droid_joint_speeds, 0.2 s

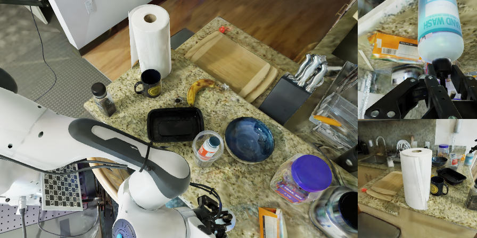R joints -2 11 -32 -115 65 151 -81, 620 -359 151, 70 -3 -71, 4 100 0, 27. Camera 460 -380 887, 15 44 -89, 96 -27 2

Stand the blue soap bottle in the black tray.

[-0.01, 0.00, 0.01, 0.00, 0.01, 0.00, 0.00, 0.84]
